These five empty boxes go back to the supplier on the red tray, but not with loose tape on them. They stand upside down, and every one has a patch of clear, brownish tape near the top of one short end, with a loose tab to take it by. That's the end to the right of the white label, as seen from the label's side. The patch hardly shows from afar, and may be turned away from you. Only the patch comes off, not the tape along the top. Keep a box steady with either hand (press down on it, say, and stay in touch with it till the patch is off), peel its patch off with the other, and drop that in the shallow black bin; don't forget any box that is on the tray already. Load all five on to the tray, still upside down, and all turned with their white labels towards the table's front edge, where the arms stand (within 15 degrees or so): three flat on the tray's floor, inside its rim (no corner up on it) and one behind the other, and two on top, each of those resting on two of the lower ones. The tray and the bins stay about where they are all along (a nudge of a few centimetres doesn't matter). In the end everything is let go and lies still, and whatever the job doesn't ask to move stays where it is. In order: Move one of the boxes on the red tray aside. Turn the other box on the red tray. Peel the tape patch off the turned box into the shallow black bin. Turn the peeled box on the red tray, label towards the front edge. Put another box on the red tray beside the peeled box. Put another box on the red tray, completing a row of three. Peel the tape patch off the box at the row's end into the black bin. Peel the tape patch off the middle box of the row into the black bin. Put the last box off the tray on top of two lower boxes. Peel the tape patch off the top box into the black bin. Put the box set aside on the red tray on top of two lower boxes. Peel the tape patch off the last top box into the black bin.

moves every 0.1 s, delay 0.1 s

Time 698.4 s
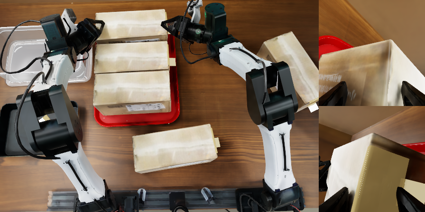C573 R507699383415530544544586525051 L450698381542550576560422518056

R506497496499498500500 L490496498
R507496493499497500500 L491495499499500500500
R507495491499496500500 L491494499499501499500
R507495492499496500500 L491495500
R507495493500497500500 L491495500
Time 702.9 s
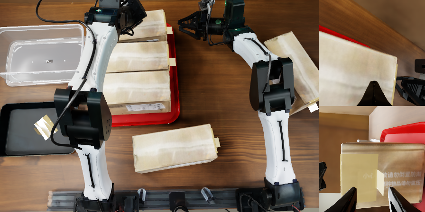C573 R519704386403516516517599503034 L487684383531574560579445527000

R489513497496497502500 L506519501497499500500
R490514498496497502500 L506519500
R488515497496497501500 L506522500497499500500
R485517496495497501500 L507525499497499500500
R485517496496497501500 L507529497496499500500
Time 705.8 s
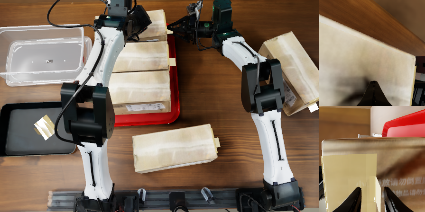C573 R509707384402514511514599500016 L489694383529576558579446530000

R500504502499502499494 L500510497497500501500
R499502501 L500511496497500500500
R499502501 L500510497497500500500
R500502501 L500510497497500500500
R508489500499501500497 L500510497497500500500
R516477499498500500497 L500509497497500500500
R521463500 L500509497
R521452501502500501497 L500509498
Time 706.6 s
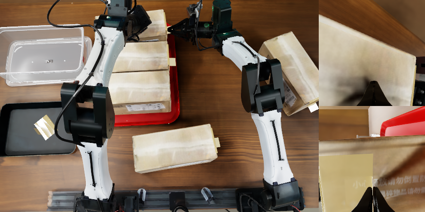C573 R510707384402516512516599497003 L489695383529576558579446531000

R519447501504499503497 L500509498
R518448500503499503497 L500508498
R520451500502499503498 L500508498
R519450501505499503497 L500508498
R515450501506498503498 L500508499
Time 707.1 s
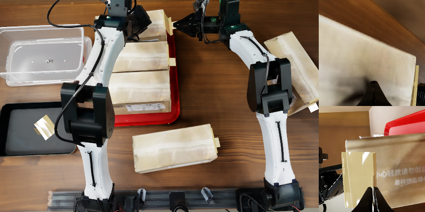C573 R515700384402517513516598493003 L489695383529576558579446531000

R512451500507498503498 L500508499
R510456499508498503498 L500507499
R510458499508498502498 L500508499
R511459500507498502498 L500507499
R511458501509499502498 L500507499
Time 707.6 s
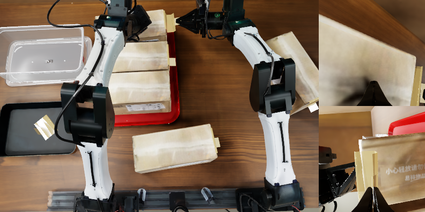C573 R517696385402517512516598491003 L489695383529576558578446531000

R512457502510499502498 L500507499
R511460501508499502498 L500507499
R510461501509499502498 L500507499
R509464500509498502498 L500507499
R508467499508498502498 L500507499
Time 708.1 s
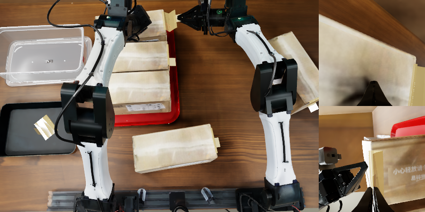C573 R518693386402517513516598492003 L489695383529576558578446531000

R509467499509498502498 L500507499
R509470499508499502498 L500507499
R507472499507499502498 L500507499
R504478499505499501498 L500507499
R501490498 L500507499
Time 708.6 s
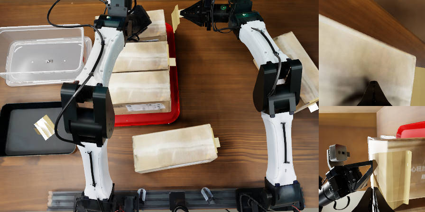C573 R520686386402515513515599498003 L489695383529576558578446531000

L500507499
R499506499 L500507499
R499506500 L500507499
R499506500 L500507499
R499505500 L500507499
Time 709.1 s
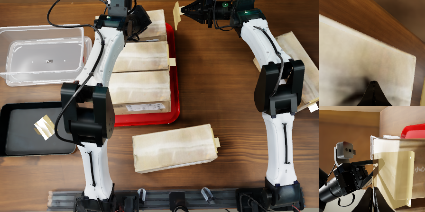C573 R520683386402514512515599501003 L489695383529576558578446531000

R499505500 L500507499
R499505500 L500507499
R499505500 L500507499
R499505500 L500507499
R499505500 L500507499
R498509500 L499492501501500500500
R498514500497500499498 L498478504504500499500
R497519500496501499498 L497463506507500498500
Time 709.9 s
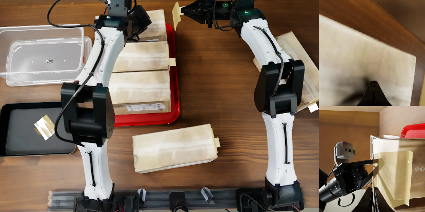C573 R520683386402514512515599500003 L489695383529576558578446531000

R498518501497501499498 L497463507507500498500
R499518501497501499498 L498460508507500498500
R499517501496501499498 L498458508507500499500
R499516501496501499498 L490449501508500499500
R499515501497501499498 L483440493509499499500
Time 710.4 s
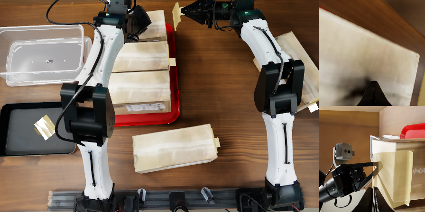C573 R520684386402514512515599501003 L489694381530579554579448533000

R499515501497501499498 L484439495511499499500
R498509501497501499498 L477433489514499500500
R498504501498501499498 L470427485517499500500
R498504501 L474426491518500500500
R498503501 L481427501519500499500
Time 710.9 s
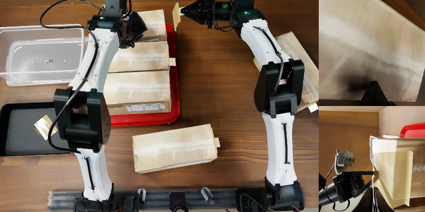C573 R520684386402515513515599500003 L484693373529582549579450537000

R497498501 L481429496519501500500
R497497501500501499498 L484436495517501500500
R496492501 L477431488517500500500
R495492501 L481431494517500499500
R494487500 L478430487517500500500
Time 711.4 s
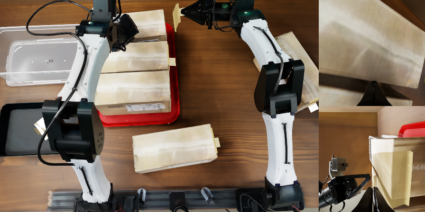C573 R520685386402516513516599498003 L479688368527581552579450536000

R493482500503501499497 L475431479516501500500
R494481500503501499497 L477435480515501500500
R492477498504501499497 L474431480517501500500
R491473496504500499497 L474431477517501501500
R489470493504500499497 L471432472516501501500
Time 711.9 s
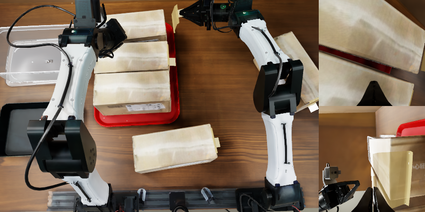C573 R519686385402518513517598494003 L471682360526580553579450536000

R490469494505500499497 L477434480517502501500
R487464492508501500497 L477436479517502502500
R485464489508501499497 L477439475516502502500
R482466487507501499497 L472438470516502502500
R484473489505501499497 L477439478517502502500
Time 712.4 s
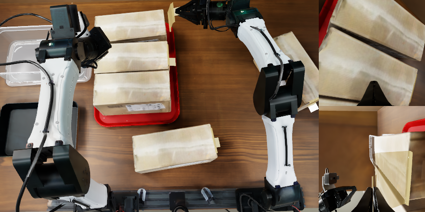C573 R515679382403518513518598499003 L462675349525580555579450537000

R482478487504501499497 L479439477517502503500
R479482484502502498497 L479442473516502503500
R476481481502502498497 L474442468516502504500
R479479484503502499497 L479444476517502504500
R478480483504502499497 L482441477518503505500
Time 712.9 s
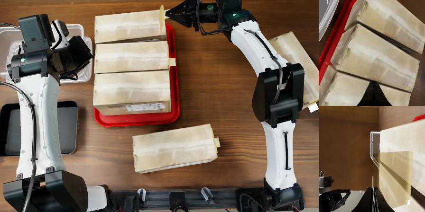C573 R506675376403520513521598502003 L452667338524579557578450537000

R476484481503503498497 L482440475517503505500
R472488478502503498497 L477435472518502506500
R475488481502503498497 L481433479521503507500
R474488480502503498497 L483432482522503507500
R473489479503504498497 L484434479520504507500
